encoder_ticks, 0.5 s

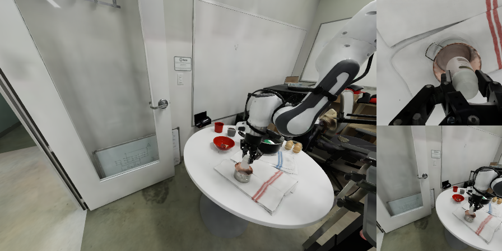R joints 1 47 15 -113 -26 156 -36, 551 187 132, -2 1 -100, -94 33 2, 36. Camera 345 728 577, 72 -53 -45, -59 -81 1
2062,2588,2216,762,1756,3827,1640,36

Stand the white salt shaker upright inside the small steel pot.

2072,2569,2208,743,1749,3841,1660,0
